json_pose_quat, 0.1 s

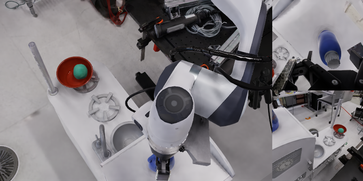R 610 361 461, 0 0 -100, 57 82 0, 81. Camera 814 553 1381, -25 -39 -89, -84 54 0
{"arm": {"position": [0.610, 0.361, 0.461], "rotation": [0.001, -0.299, -0.954, 0.000], "gripper": 0.081}}

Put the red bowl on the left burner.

{"arm": {"position": [0.608, 0.361, 0.462], "rotation": [0.003, -0.299, -0.954, 0.000], "gripper": 0.080}}
